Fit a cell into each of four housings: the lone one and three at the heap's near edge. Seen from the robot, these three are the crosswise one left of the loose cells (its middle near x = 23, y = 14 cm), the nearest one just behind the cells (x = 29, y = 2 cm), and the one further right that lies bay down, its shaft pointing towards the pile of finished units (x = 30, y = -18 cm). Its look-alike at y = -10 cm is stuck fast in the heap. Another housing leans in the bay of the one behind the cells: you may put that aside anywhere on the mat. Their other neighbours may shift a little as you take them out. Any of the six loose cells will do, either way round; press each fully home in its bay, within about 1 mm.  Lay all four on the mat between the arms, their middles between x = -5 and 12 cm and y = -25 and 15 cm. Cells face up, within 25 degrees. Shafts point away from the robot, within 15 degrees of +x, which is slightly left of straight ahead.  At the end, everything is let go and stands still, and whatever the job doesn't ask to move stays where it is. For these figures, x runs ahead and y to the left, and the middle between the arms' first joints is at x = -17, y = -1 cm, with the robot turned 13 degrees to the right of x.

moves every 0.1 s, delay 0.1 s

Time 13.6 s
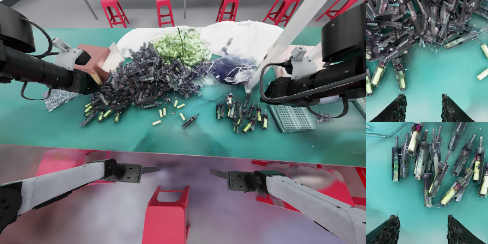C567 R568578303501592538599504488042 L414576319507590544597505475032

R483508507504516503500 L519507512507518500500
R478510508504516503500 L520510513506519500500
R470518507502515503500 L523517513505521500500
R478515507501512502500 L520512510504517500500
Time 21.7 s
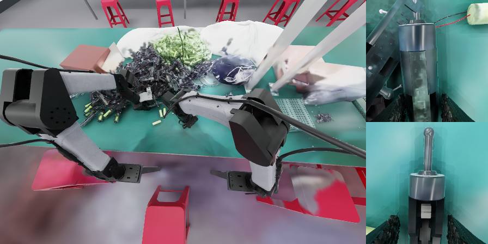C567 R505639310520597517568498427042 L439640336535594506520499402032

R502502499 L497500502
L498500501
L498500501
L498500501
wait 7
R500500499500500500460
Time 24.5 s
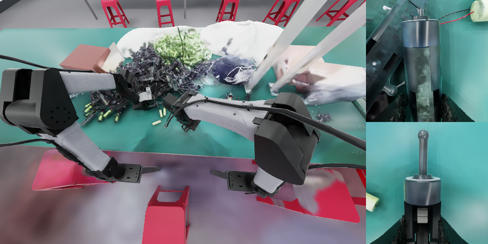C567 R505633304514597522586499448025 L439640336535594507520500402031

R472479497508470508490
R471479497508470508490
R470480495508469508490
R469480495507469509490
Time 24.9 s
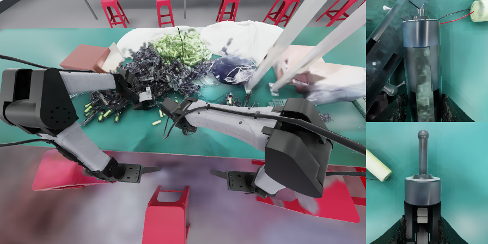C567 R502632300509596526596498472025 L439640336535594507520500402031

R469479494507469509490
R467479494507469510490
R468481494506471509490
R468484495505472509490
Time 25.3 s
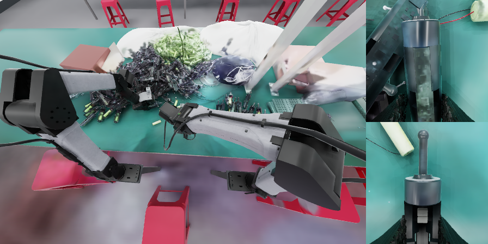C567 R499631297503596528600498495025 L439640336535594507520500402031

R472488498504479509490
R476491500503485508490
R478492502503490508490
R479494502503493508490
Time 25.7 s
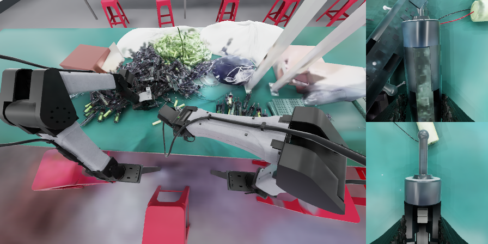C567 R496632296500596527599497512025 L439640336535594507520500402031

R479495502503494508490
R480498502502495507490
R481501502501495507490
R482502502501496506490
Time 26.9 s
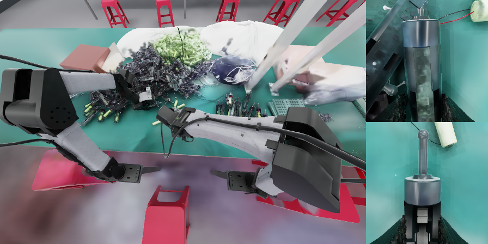C567 R493633296495596528599500516025 L439640336535594507520500402031

R495498502
R498499501
hold
hold
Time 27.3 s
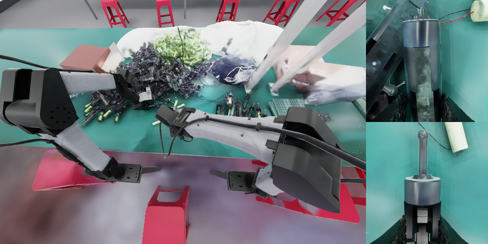C567 R491633296492596528598503518025 L439640336534594507520500402031

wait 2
R501502500500501499490
R501505500
R501509500499501498490
R501511500498502497490
R501512501498502497490
R500509501499502498490
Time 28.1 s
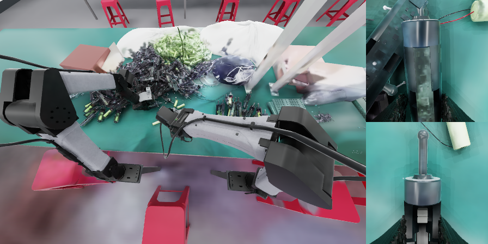C567 R491636296494596527598501518025 L439640336534594507520500402031

R500504501
R500504502499502499490
R499506502
R499505502
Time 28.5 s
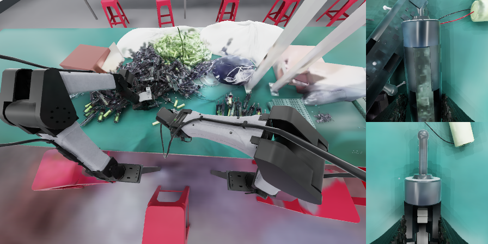C567 R491638296496597526598500518025 L439640336534594507520500402031

R500503502
R499499502
R499499502
R499499502
R499499502
R499499502
hold
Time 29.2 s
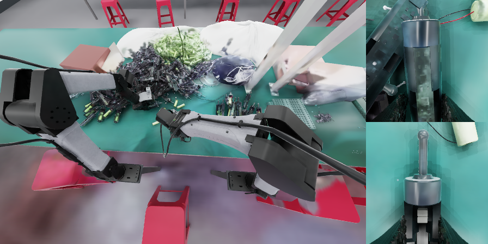C567 R491639296496597526598499517025 L439640336534594507520500402031

hold
hold
hold
hold
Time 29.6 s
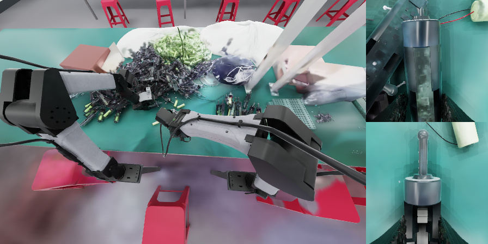C567 R491639296496597526599500516025 L439640336534594507520500402031

hold
R501500500500500499514 L500500500500500500469
R501500500500500499513 L500500500500500500469
R501500500500500499512 L502500499499501500476
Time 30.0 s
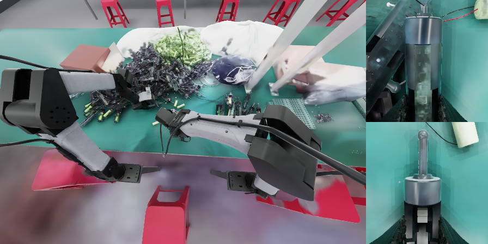C567 R490639296496597526599500516037 L438640336534594507520500402024

R503501499 L502500499499501499476
R503501499 L502500499499501499477
R503501499 L502500499
R503497499500500500500 L502496499501500500490
R502492499501500501500 L502491499502500500490
R502482499503499504500 L502480499505499499490
R501471500504499506500 L502468499508498499490
R503462502506499511532 L506459497507496496490
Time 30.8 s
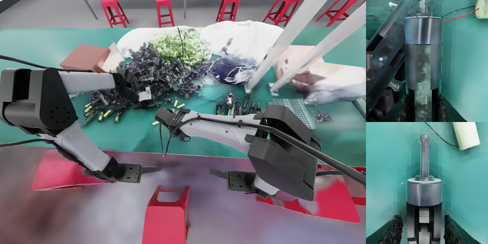C567 R490638296495596526599500516037 L438638337533594508520502402024

R504455503507500516533 L513455493504494492490
R506457504507500522517 L522462485495493486490
R504461509506501526500 L530468478487492481490
R502464512506501529500 L538468475483492476490
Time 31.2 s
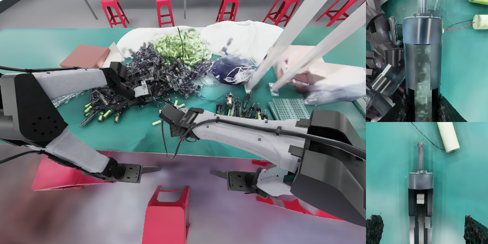C567 R493629296485594530598511515070 L437628337534593515526506404024

R498463513507500531500 L542465475482492473490
R495461512508500532500 L545464473480491471490
R494458513509499533500 L546463472479491470490
R492455513510499534500 L547463472478491470490
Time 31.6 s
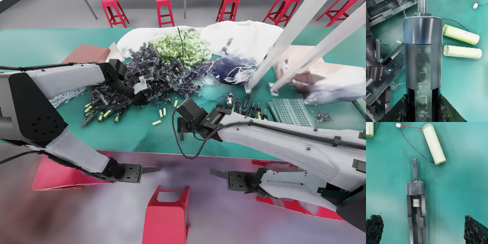C567 R498622299463586536593536510070 L445621333550586505536484408024

R493455513510500534500 L547462472478492470490
R493453512510500535500 L547461473478492470490
R493452512510500535500 L547460473478492470490
R494450512511500535500 L548459473478492469490
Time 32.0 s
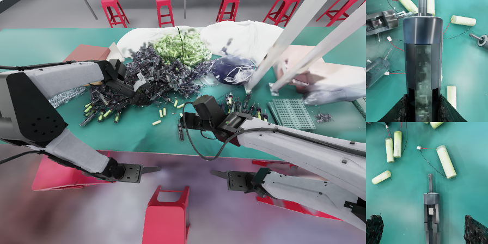C567 R499616302446574541583555509070 L451616329565576498540464416024

R495447512512499536500 L548457472478492469490
R496445511512499536500 L547456470477493469490
R497443511513499536500 L546456469478493469490
R497441509514499536500 L545454471479493469490
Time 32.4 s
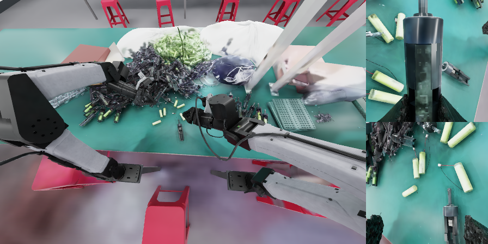C567 R501610306431556546566575507070 L460610325579561493539441429024

R498440508514499536500 L544453473481492468490
R500438507515499536500 L543451476482492468490
R501436507516499536500 L542450477482493468490
R502439506515499534500 L541448480483494468490
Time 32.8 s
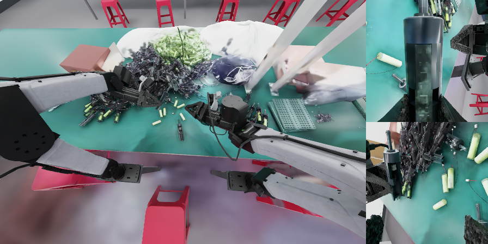C567 R503600310421529553539591509070 L471603317591540495533419451024

R502444505514499533500 L539448481484495467490
R499453502513498526500 L534449483488498470490
R497459499512497520500 L529451484491500473490
R496463497512496514500 L526453480494503476490
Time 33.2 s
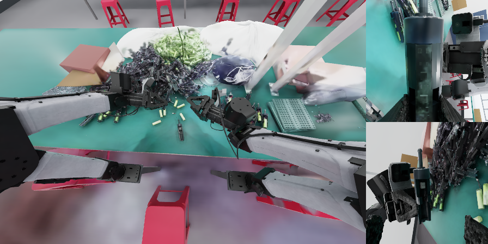C567 R502592314418508556518598512070 L478598317598522502522407470024

R497468496511497511500 L522454477497504479490
R497472496510497509500 L519457477500505482490
R497474496510497508500 L514464479503506487490
R495475496510497507500 L512470481504505490490
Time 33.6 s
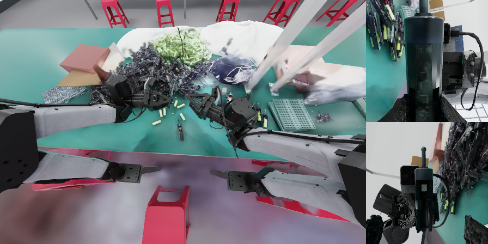C567 R501590315417503556513598514070 L483592315600509504509403477024

R494475497510496506500 L511478481502504491490
R493475497510496505500 L511483480501504492490
R494474497510497505500 L509487482502504494490
R496475496510497505500 L507490485503504495490
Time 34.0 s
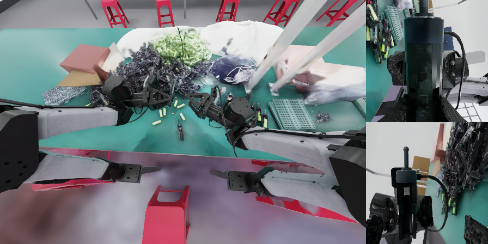C567 R501590316417502556512598514070 L485586313600502504502402479024

R496476495509497505500 L506494486503503497490
R497477495509497505500 L506497486502504498490
R497476495509497505500 L506500485502504498490
R497476494509497504500 L506500485502504498490
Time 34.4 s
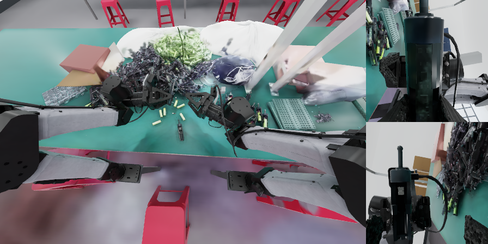C567 R501590316417502556512598514070 L485585313600500504500402478024

R497478495509497504500 L505499488503504499490
R498482495507498503500 L503498493503502499490
R499485497506499503500 L501498496
R500490498504499501500 L500498497
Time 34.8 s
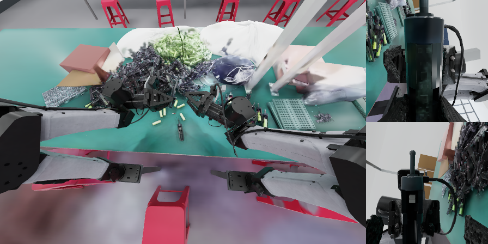C567 R499586315416496554508598520070 L486585310600498501499403477024

R501493499
R501496499
R502498500
R502499500
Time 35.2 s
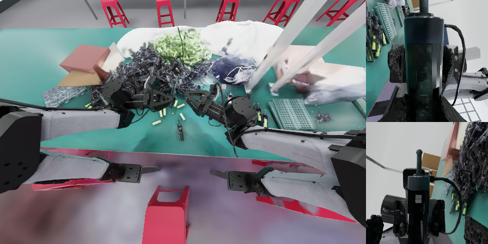C567 R499584314415494553507597522070 L486585310600498501498403476024

hold
hold
R501503501
R500503501
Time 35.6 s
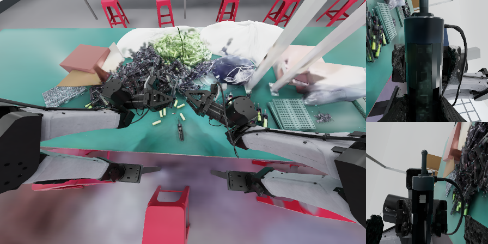C567 R499583314415494553507597523070 L486585310600498501498403476024

R500503500
R500503500
R500503501
R500503501
R497503502
R494503503498499500500
R486503507498498501500
R479505511497497501500
R481510509496497500500
R482511508496497500500
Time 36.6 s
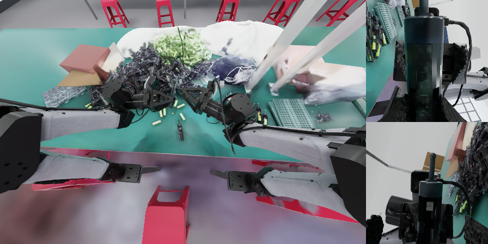C567 R496581316414492551506597525070 L486585310600498501498403476024

R485509506496498500500
R483508507496497501500
R487510505495498500500
R489512505495498500500
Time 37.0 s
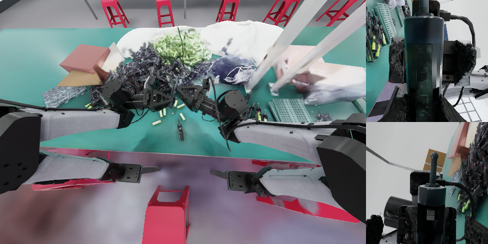C567 R491581318413491549504597526070 L486584310600498501498403476024

R489512504495498500500
R487512504495498500500
R487511504495498500500
R488511504495498500500
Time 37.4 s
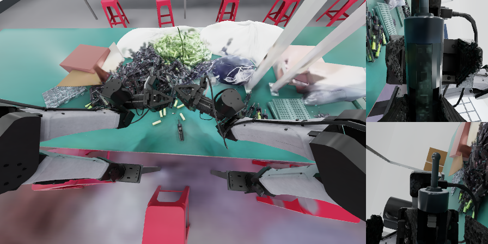C567 R489580318412491547504596526070 L486585310600498501498403476024

R489511504495498500500
R492514504495499500500
R494515503495499499500
R495514503495499499500
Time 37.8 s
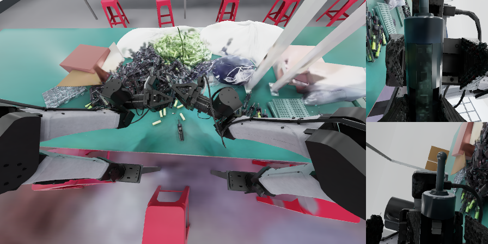C567 R487580319412490546503596526070 L486585310600498501498403476024

R496512502495499500500
R496512502495499500500
R496513502495499499500
R496510502496500499500
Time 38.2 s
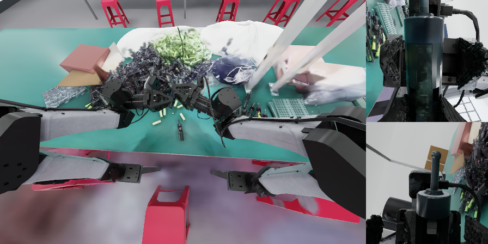C567 R487582319412492546503597524070 L486585310600498501498403476024

R497506501
R498503500
R500503501
R501502502
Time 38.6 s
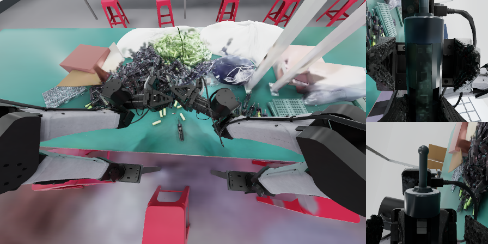C567 R486583319411492546503597523070 L486585310600498501498403476024

R501502502
R501502502
R501502501
R501501501
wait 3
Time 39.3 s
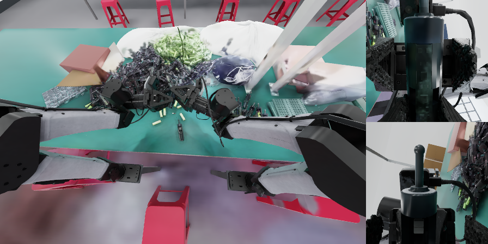C567 R486583319411493546504598522070 L486585310600498501498403476024

hold
hold
R500499500501500501460
R500499500501500501460
R501499500501500501460
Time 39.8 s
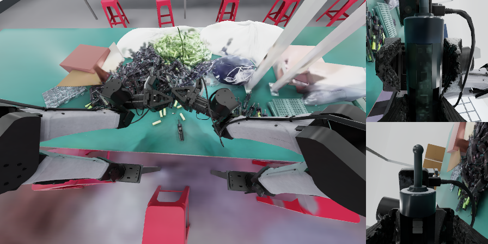C567 R486583319411493546504598522041 L486585310600498501499403476024

R501499500500500500469
R501501500500500500475
R500501500500500500475
R500501500500500500475
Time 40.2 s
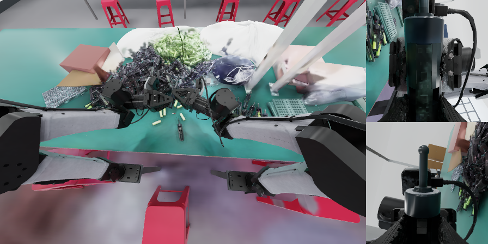C567 R486583319411493546503597522026 L486585310600498501499403477024

L500499500500500500523
L500499500500500500523
L500499500500500500520
hold
hold
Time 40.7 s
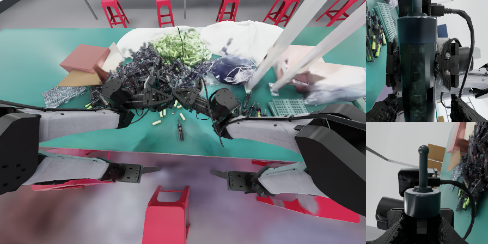C567 R486583319411493546503598522026 L486584310600498501499403476046

hold
R504499499 L496501501500499500500
R508499498500501500490 L492501501500498500500
R516500496500502499490 L485502501501496501500
R524500493500504499490 L479503501502495501500
R526501492500504494490 L479506505506499505494
R523501491501503489490 L483509507509504508494
R515507489502500483490 L490514508512510511500
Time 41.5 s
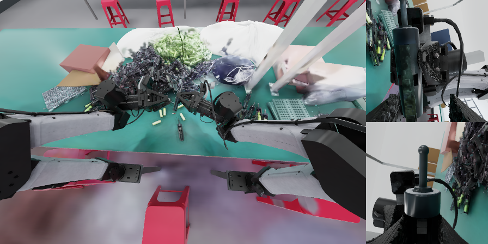C567 R491587318413498549508598518025 L481585311600500505501404472042

R511518488500499477490 L494515509514513513500
R509530487498498472490 L494518507515516514500
R509534487497498470490 L493525504512517515500
R508531487498497470490 L492533502510518517500
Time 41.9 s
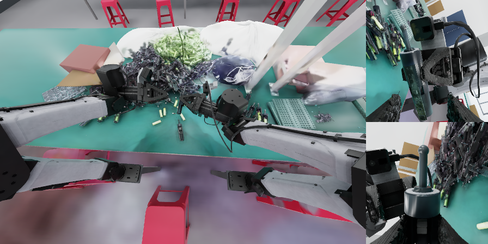C567 R495593314414519548530594517026 L480584316599512497509414449041

R507525488499497470490 L491537502509519518500
R507523488499497470490 L490535500511520519500
R508523487499497470490 L488532500513520520500
R510524487499498470490 L487531498514520522500
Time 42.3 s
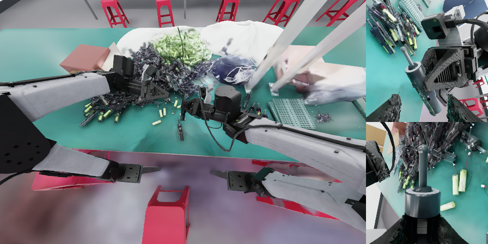C567 R495600312420540545551585515026 L480589321596525489513423437041

R512524487500498470490 L486531496512520522500
R512524487500498470490 L486530492509519521500
R513524488500498469490 L488529493507517520500
R513526489499498469490 L488527496507516519500
